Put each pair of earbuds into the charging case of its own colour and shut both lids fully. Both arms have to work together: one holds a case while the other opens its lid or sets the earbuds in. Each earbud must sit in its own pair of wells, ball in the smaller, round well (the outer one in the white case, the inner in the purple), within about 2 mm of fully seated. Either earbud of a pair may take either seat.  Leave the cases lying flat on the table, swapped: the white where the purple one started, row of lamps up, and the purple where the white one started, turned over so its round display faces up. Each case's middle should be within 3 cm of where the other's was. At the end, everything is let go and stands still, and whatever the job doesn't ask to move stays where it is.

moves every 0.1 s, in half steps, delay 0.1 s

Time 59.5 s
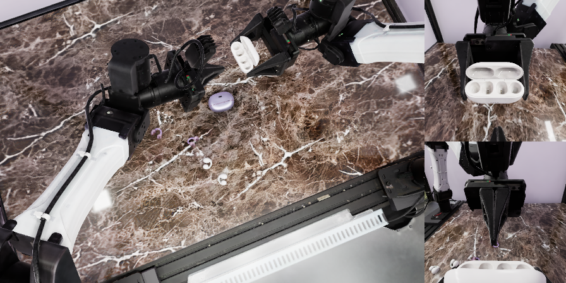C579 R515637316409504458458500591069 L504644310586525544546497411000

L503504497
L503516499
L502516501
L502514501
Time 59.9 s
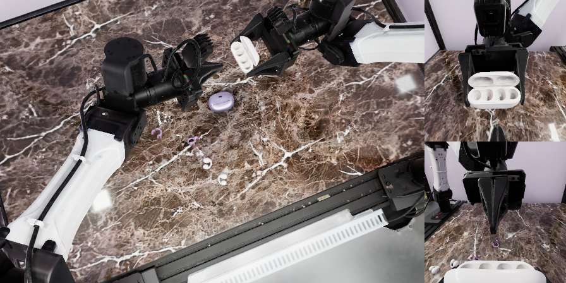C579 R515637316409504458458500591069 L503641310587523544545500411000

L502512501
L502512501
L501512503
L501512503
L501512503
L501512503
L499510502
L499510502
L499508502
L499504502
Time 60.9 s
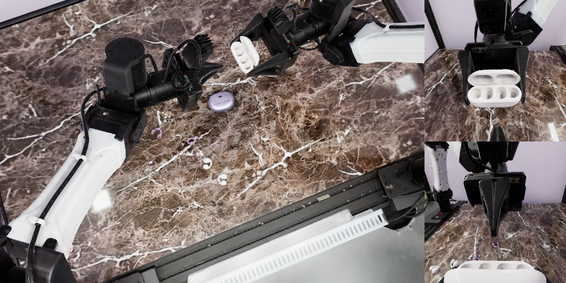C579 R515637316409504458458500591069 L503642310587523544545499411000

hold
hold
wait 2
L494510487496504516540
L487522473494508530540
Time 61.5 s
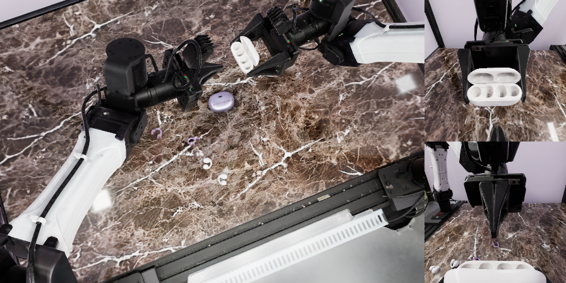C579 R515637316409504458458500591069 L503643310587524543545499411004

L483528463494512543536
L477518461498514549506
L477510456501518552500
L475510451500518554500
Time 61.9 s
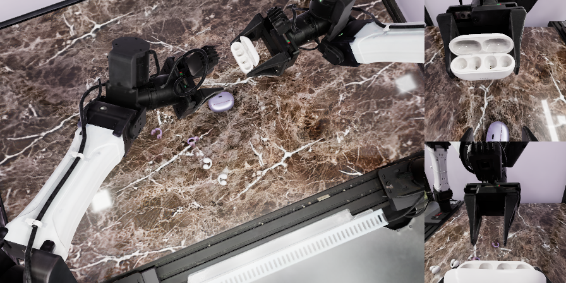C579 R515637316409504458458500591069 L500650305583542537541499409044

L477510445499520556500
L478514442499522556500
L478514442499522556500
L476516443499522556500
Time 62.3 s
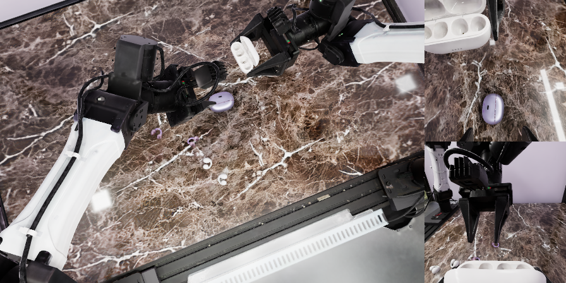C579 R515637316409504458458500591069 L495654299572563529533506406044

L473516444497522555500
L472518446497520555500
L472520448497520557500
L469524449495520556500
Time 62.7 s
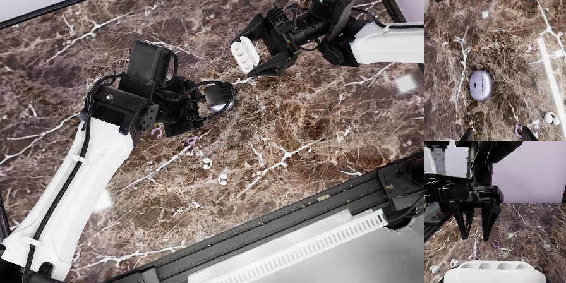C579 R515637316409504458458500591069 L490658292556580521522510403044

L468524451494520558500
L467528452492520557500
L466532452492520557500
L466530452492520557500
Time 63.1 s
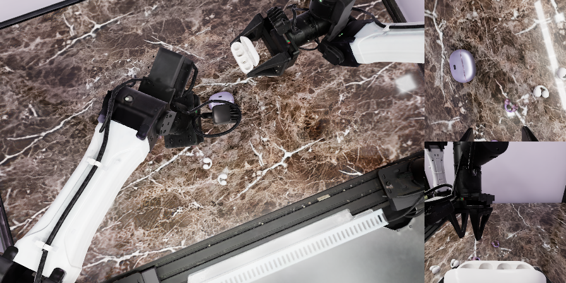C579 R515637316409504458458500591069 L486661285536592514511511401044

L463526453492518557500
L464522455494518558500
L464522455494518558500
L462522455494518558500
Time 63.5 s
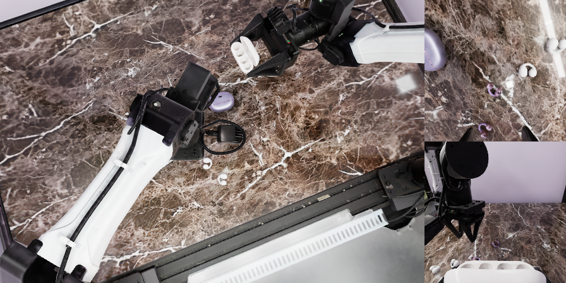C579 R515637316409504458458500591069 L482665279512599508500508400044

L463522457494518558500
L464520460492518557500
L469512470493514545500
L479510478496508531500
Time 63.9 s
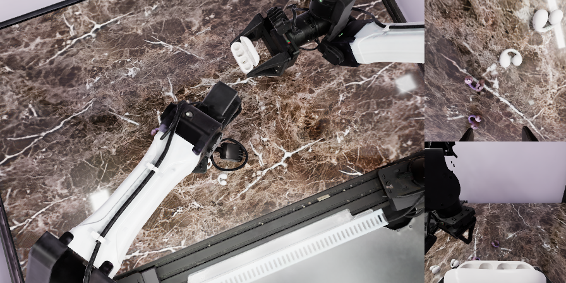C579 R515637316409504458458500591069 L479669273489599504489503401044

L490504487499504519500
L497502492501502513500
L502506490500502511500
L504510489498500510500
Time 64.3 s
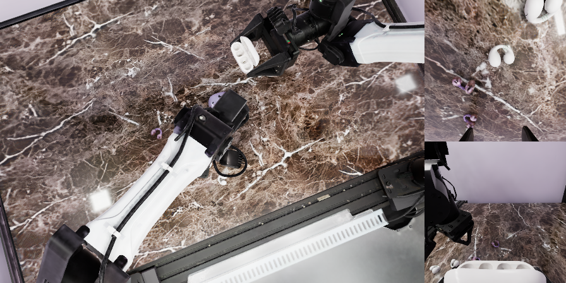C579 R515637316409504458458500591069 L478671272482598504486501401044

L504510489499500508500
L504510491501500509500
L505508493501500507500
L500504494501500507500
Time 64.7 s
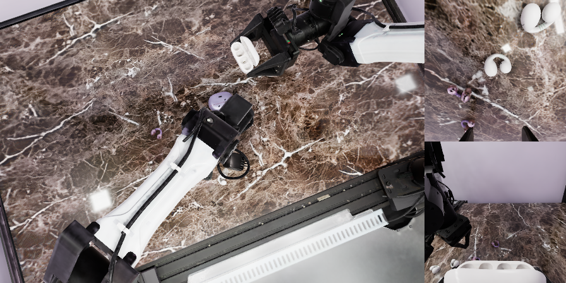C579 R515637316409504458458500591069 L480673271480598503486500401044

L499504493500500506500
L494502493500500506500
L494500493499500508500
L494500493499500508500
L492500493499500508500
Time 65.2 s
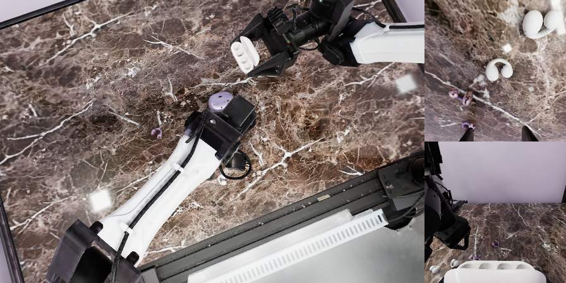C579 R515637316409504458458500591069 L480673271480598504486501401044

L494498493500500506500
L494496493
L494496493
L495496496
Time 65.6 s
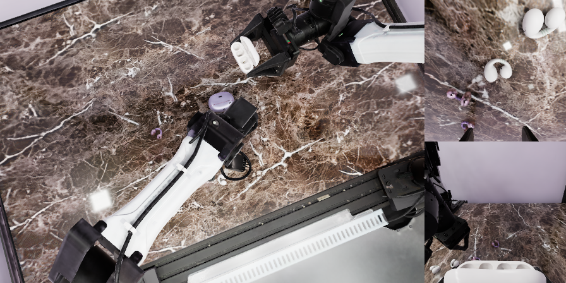C579 R515637316409504458458500591069 L480673271478597504486501401044

L497496497
hold
hold
hold
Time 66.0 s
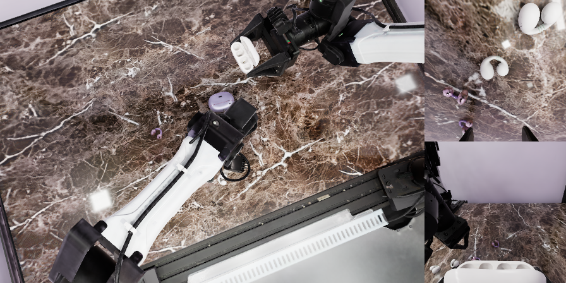C579 R515637316409504458458500591069 L480673270477597503486500401044

hold
L520512499
L538524496
L538524496
L543532500501498498500
L540528508501494496500
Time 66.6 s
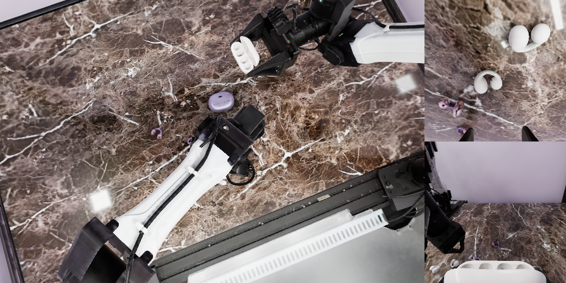C579 R515637316409504458458500591069 L483676268475597502485499401044

L540524514504494495500
L534520512503494493500
L529520508502496494500
L524520510503498493500
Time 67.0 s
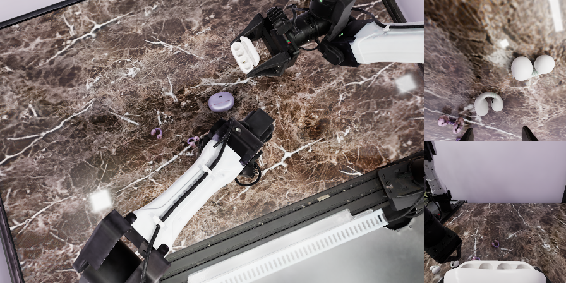C579 R515637316409504458458500591069 L486679268474597502486498401044

L523522512503498493500
L523524512503498493500
L520528508502498494500
L519530506500498494500
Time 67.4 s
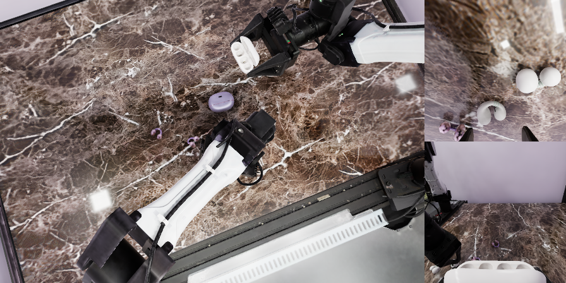C579 R515637316409504458458500591069 L487681268474597503487499401044

L517526505500500494500
L516520504
L512518503
L510516502
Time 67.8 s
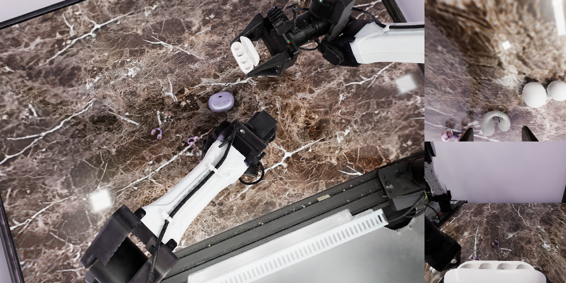C579 R515637316409504458458500591069 L489682269475597504487501401044

L509516499
L509516499
L507514499
L505510498
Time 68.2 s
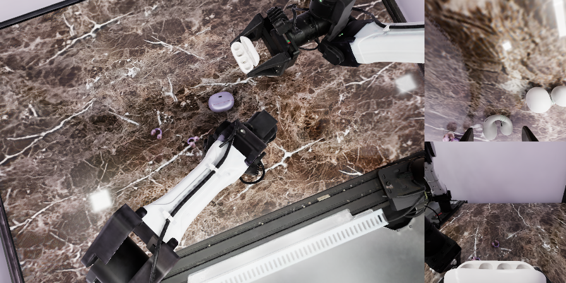C579 R515637316409504458458500591069 L489683269476597504487501401044

L501506498
hold
hold
hold
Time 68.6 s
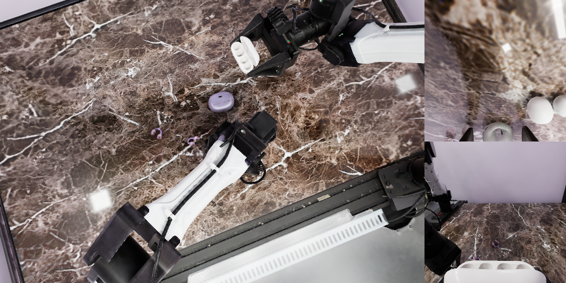C579 R515637316409504458458500591069 L490685269477597504487501401044

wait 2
L498500499500500500495
L500504500500500500495
L500502500500500500495
L501500503500500500495
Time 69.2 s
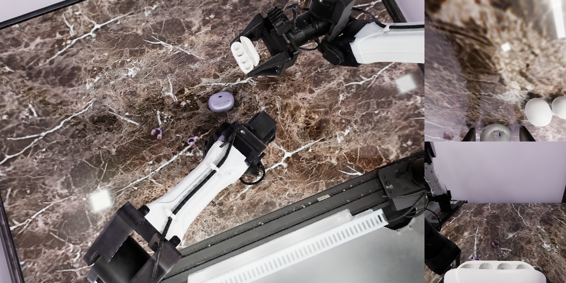C579 R515637316409504458458500591069 L489685269477597503487500401040

L501500503500500500495
L501500503500500500495
L501500503500500500495
L499500502500500500495
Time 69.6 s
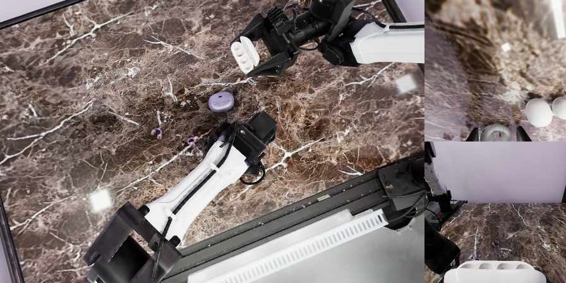C579 R515637316409504458458500591069 L489685269477597503487500401034

L501500503500500500495
L501498503500500500495
L501482503504496484495
L503462503506494470495
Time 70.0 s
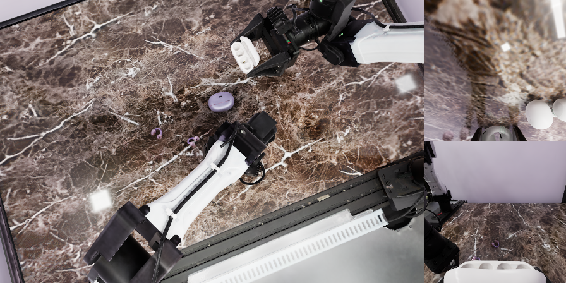C579 R515637316409504458458500591069 L489685269476597503487500401027

L506448507507492455495
L509432515507492445495
L512422535514490439495
L516420545515492437508
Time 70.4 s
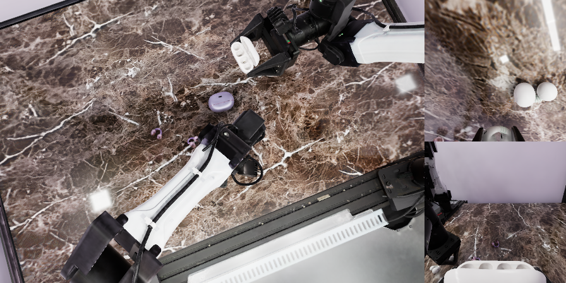C579 R515637316409504458458500591069 L489683268491600502492501400026

L516424545515492437500
L519428544515494437500
L519430544515494437500
L521424545517496436500
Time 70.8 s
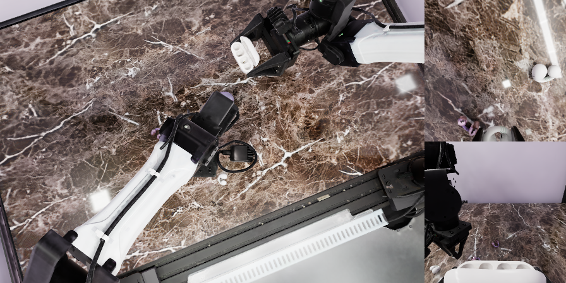C579 R515637316409504458458500591069 L489677272516599505500505400026

L522420548517496436500
L523416546520496435500
L523414546520496435500
L523412546520496435500
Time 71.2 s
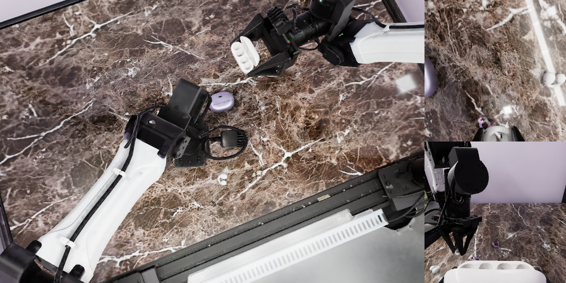C579 R515637316409504458458500591069 L490673278540591510507508401026

L522408548521494433500
L522406548521494433500
L519404544521494433500
L520400547521494433500
